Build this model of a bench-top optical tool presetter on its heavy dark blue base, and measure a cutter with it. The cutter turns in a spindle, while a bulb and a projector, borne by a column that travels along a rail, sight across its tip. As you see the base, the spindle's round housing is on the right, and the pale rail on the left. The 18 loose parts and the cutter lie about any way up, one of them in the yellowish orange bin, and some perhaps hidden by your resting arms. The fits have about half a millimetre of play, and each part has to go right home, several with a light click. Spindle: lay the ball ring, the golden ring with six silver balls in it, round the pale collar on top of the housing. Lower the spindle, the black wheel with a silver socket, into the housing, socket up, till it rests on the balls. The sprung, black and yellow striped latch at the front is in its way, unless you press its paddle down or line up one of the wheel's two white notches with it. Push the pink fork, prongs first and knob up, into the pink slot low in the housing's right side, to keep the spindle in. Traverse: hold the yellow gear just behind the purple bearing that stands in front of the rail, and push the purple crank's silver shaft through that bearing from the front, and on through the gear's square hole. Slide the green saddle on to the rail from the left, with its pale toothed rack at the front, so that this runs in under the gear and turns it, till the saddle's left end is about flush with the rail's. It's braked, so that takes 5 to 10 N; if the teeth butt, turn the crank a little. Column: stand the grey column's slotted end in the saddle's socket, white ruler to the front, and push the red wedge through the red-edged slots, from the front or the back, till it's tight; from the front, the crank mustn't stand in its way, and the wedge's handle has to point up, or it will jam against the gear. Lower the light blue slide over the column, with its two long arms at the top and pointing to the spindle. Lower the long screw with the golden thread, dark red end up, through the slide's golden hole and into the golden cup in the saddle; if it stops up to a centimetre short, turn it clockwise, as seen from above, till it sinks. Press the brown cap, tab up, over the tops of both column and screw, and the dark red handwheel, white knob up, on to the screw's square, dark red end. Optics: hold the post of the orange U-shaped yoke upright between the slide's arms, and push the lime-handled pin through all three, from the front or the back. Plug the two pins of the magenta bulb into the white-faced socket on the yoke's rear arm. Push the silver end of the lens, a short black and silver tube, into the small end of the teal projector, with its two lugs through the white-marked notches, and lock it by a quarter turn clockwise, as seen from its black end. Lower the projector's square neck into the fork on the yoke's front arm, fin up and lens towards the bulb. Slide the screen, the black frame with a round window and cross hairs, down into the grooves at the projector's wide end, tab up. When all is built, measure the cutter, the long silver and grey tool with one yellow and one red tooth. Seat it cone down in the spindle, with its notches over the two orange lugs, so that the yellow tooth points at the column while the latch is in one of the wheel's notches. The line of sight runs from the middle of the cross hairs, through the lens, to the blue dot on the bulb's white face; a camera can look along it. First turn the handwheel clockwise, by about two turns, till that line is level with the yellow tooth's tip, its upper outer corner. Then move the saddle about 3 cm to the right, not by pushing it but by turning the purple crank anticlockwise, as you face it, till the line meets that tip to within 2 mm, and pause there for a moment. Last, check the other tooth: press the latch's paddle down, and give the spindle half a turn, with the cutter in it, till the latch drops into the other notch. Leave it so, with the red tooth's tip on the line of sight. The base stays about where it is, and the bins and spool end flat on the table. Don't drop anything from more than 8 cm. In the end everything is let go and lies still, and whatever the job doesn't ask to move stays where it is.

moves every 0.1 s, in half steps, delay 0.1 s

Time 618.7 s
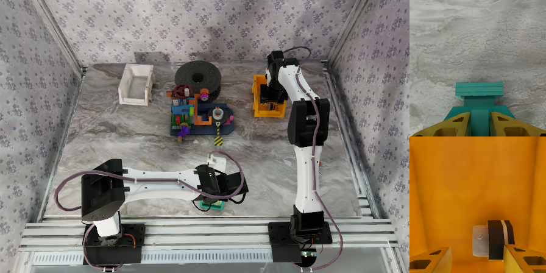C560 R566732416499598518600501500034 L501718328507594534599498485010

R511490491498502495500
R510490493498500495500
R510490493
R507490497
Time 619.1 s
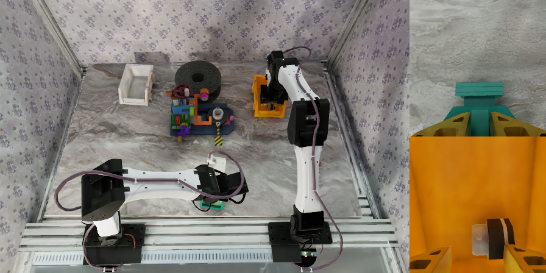C560 R567732415500599515600500500034 L501718328507594534599498485010

R504490505
R501488508
R500488509
R500488509
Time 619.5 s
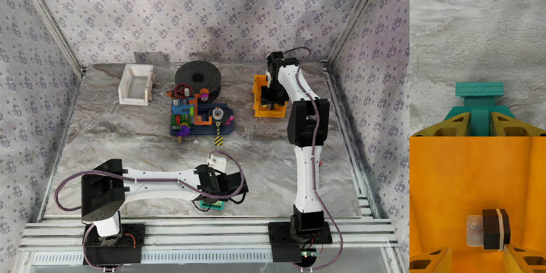C560 R567732414502599514600498499034 L501718328507594534599498485010

R500490509
R499490507
R499492507
R499492507
R499492507
R498492505
R498494505
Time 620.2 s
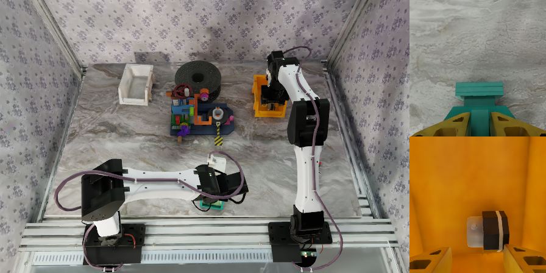C560 R567731415502599515600498499034 L501718328507594534599498485010

R499496503
R499496503
R498496501
R498496501
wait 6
R501498502501500493500
R503500503500502487500
R506502504501502482500
R506504504499502478500
R504510500496502476500
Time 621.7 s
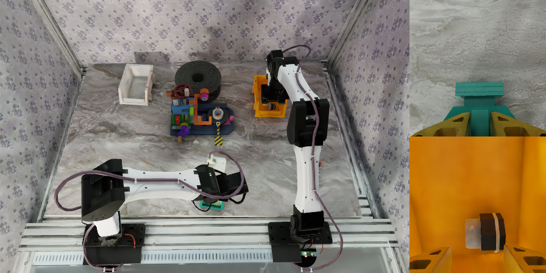C560 R568729416506598517600494500034 L501718328507594534599498485010

R505518498495502474500
R508532490489504472500
R511546482485506472500
R511548482483508477500
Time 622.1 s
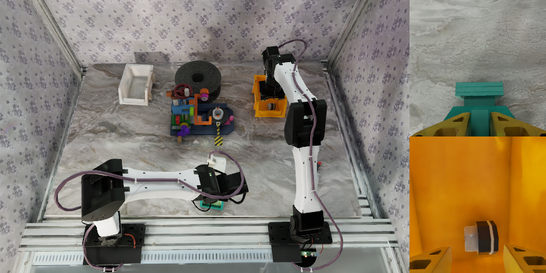C560 R568726419516596522599484501034 L501718328507594534599498485010

R509544481484508483500
R509540481485506487500
R505538478485506491500
R503538479485506491500
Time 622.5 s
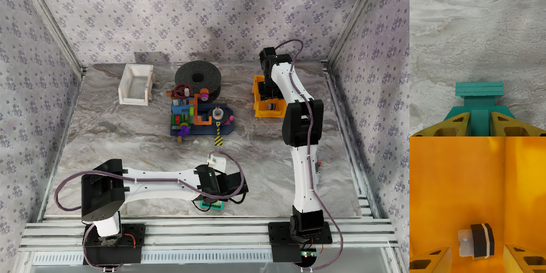C560 R569727419520596521598480500034 L501718328507594534599498485010

R503540479486506493500
R502536481488504492500
R500524487491502495500
R500512491
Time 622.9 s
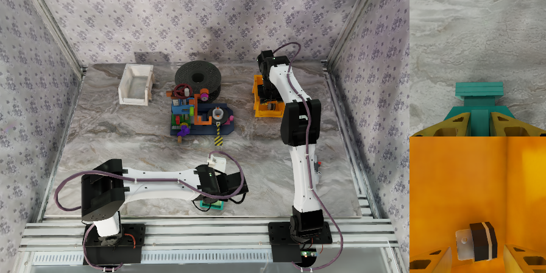C560 R569731417523596516597477499034 L501718328507594534599498485010

R502506495
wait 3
R504504498
R506506499
R506510499
R507512501
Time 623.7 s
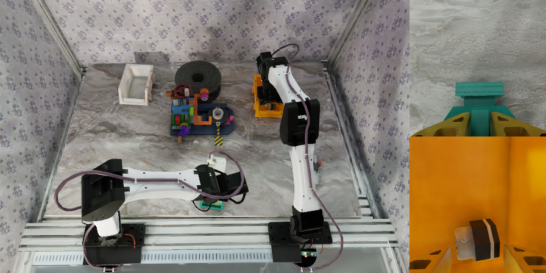C560 R570731416524596514597476499034 L501718328507594534599498485010

R506512504
R507512506
R508514507
R508516507
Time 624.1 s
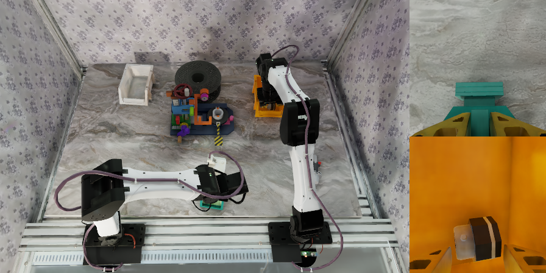C560 R570733414524596512597476500034 L501718328507594534599498485010

R508514512
R508514512505500502500
R507508516507500501500
R507506515507500501500
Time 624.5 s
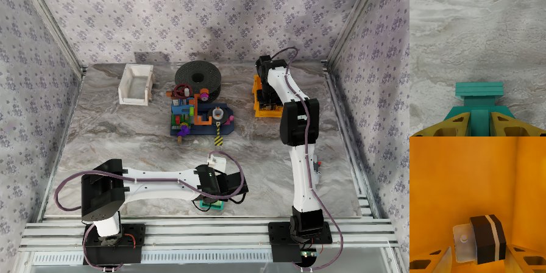C560 R570734414524596511597476500034 L501718328507594534599498485010

R505504515507500501500
R505504515507500501500
R505502515507500501500
R503502512505500502500
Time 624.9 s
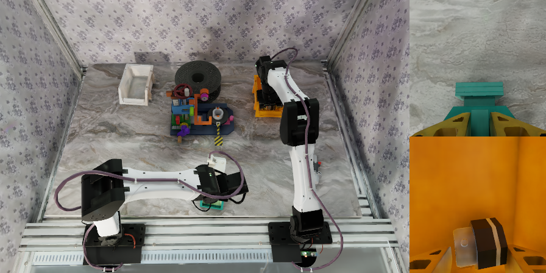C560 R570735414524596512597476500034 L501718328507594534599498485010

R501500508
R502498505
R503498503
hold
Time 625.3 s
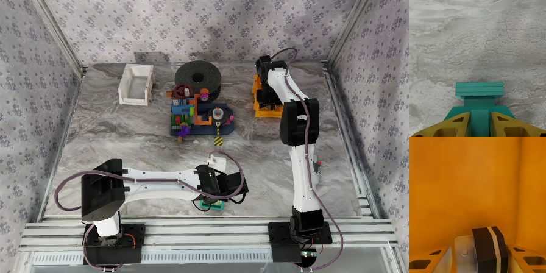C560 R570735416524596514597476499034 L501718328507594534599498485010

hold
hold
hold
R499498498500498500482
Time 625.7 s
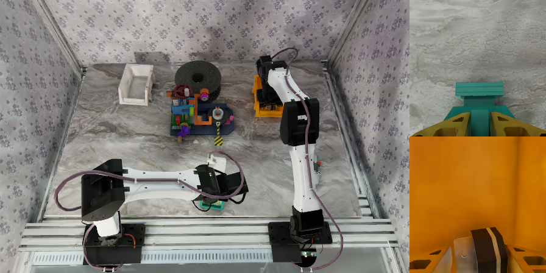C560 R570735416524596514597476499034 L501718328507594534599498485010

R499498498500500500482
R499498498501500502486
R499498498501500502486
R499498498500500500487
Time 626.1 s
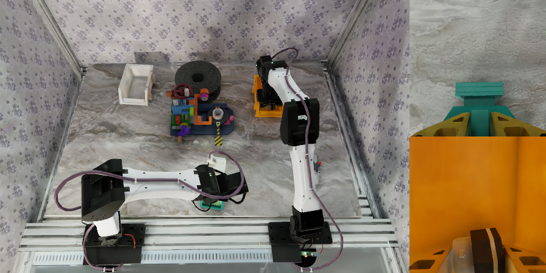C560 R570735416524596514597476499030 L501718328507594534599498485010

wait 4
R497488499500498504490 L500492500
R495476498502498510490 L500486500
R492462497504498514490 L500478500
R491446500507498516490 L500470500
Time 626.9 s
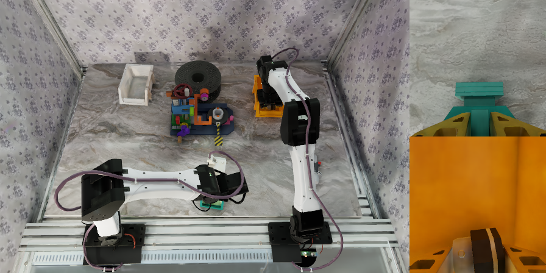C560 R570735415521597514598478499030 L502718328507594534599498485010

R486430502511496519490 L497458499
R484412503514494520490 L495448498
R482402504514494522490 L488438503509512500491
R483402501514494522490 L479432507518524501491
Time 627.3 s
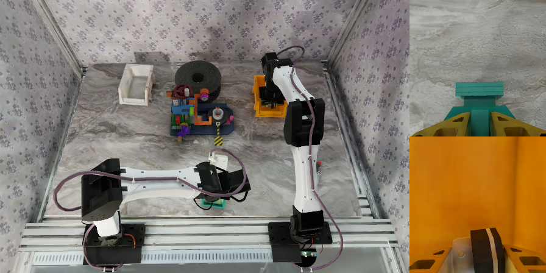C560 R569730416513598518599487500030 L503713328508594534599497485010

R483406497513494523490 L472438511526536504491
R481404498513494523490 L465454516531540506491
R484410479509502516490 L464474518533542509491
R487418462504510509490 L475480522536544508491
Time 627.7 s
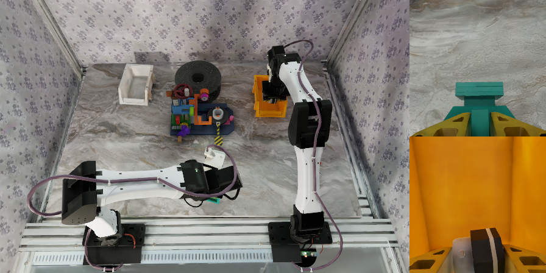C560 R568723416504598521600496500030 L497705330513590542595501469010

R492438435500520504490 L487474524536542501491
R496462414496530502490 L495470522535540499491
R498478418496532502490 L501468522531534497491
R499486430502534499490 L503472521529532496491
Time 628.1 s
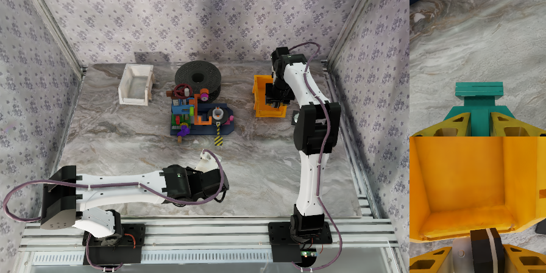C560 R569719401505599513599496491030 L494703332520584550586508450010

R498492442507536497490 L499474522529532496491
R497494444508534494490 L498474521527530496491
R495498450510534493490 L500470520528530494491
R495502452511534491490 L502470519528530494491
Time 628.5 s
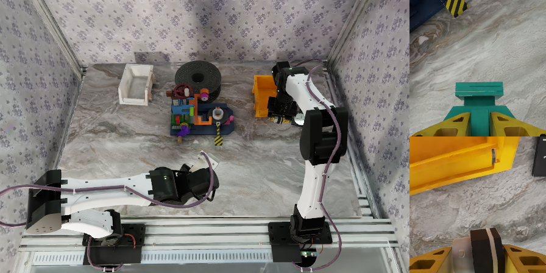C560 R570723387509599507597493476030 L492701333528579554578515439010

R498506448511534491490 L502470519528530494491
R499512450513534490490 L500468520530534493491
R500516456513534490490 L504468518530536493491
R499510474513528490490 L508470512524534491491
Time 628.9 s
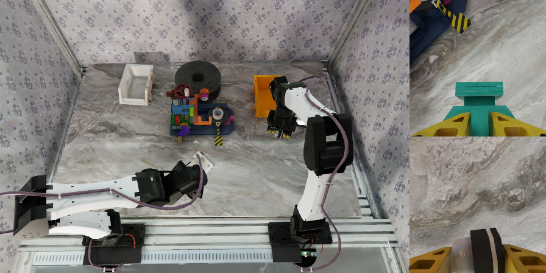C560 R570729373513599503592489462030 L489698336534573559569523431009

R499508492514522492490 L511466510526538490491
R496508502515516493490 L509464511529544491491
R497506508515512493490 L505462511533548491491
R495504513515508493490 L509456509535552491491
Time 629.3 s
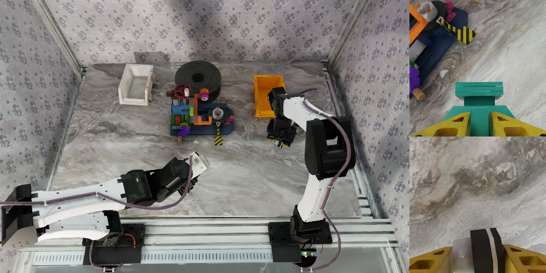C560 R570734369516599502588486454030 L485696339544566561555533424009

R494494520515504495490 L519462502528542489491
R493494519514502496490 L522462501525542488491
R495496518511502495490 L523464498525540488491
R496496515509502496490 L516464501525538488491
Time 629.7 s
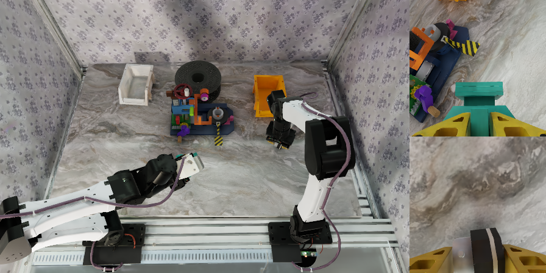C560 R570736369516599504588487453030 L484694341551562559544540420010

R495494513509502496490 L521464497522532486491
R494496511506502495490 L523462496522532486491
R496498511506502495490 L521462497522534486491
R495502509506502495490 L513462500523534487491
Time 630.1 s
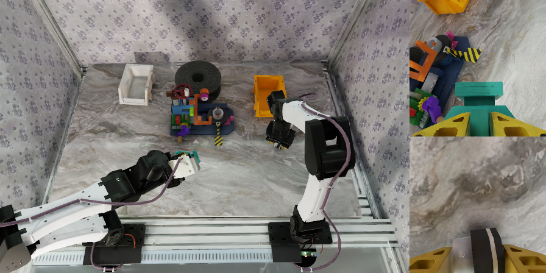C560 R570736370516599505587488453030 L483693342557559557535546418010

R495504509505502496490 L514460498523532487491
R497504508505502496490 L521464493520528486491
R494504507505502496490 L525468488516524486491
R495502509505502496490 L524472491513518485491
